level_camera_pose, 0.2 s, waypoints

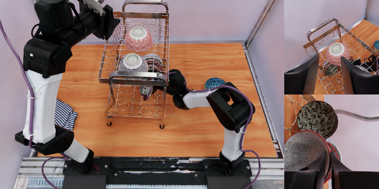R 3 807 602, -80 17 58, 5 -94 34, 6. L -101 407 515, 59 12 80, 78 21 -60, 42. Camera 962, -2 86 51, 100 3 0
R501702401420517558505406534006 L475602379559512580578521440042

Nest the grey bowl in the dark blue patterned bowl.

R501702396422503562499400505000 L475602379559512580577521440042
